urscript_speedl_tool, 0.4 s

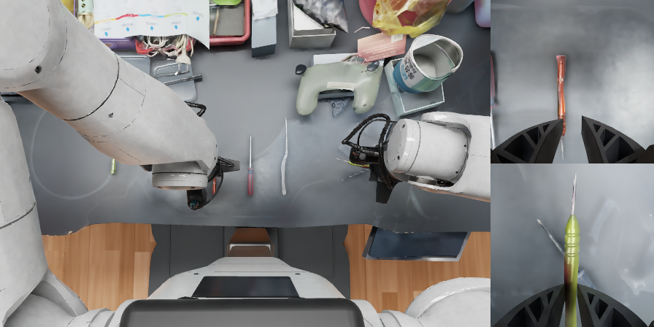R 261 783 68, 2 100 0, 21 0 98, 10. L -98 782 67, 1 100 0, -100 1 1, 25. Camera 854, -2 99 10, 100 2 0

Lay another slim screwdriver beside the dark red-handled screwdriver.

speedl(in_tool([0.268, -0.088, 0.001, 0.01, 0.01, 1.29]), a=5) # right
rq_move(255) # right
speedl(in_tool([-0.045, 0.212, -0.001, 0.00, 0.00, 0.00]), a=5) # left
rq_move(183) # left
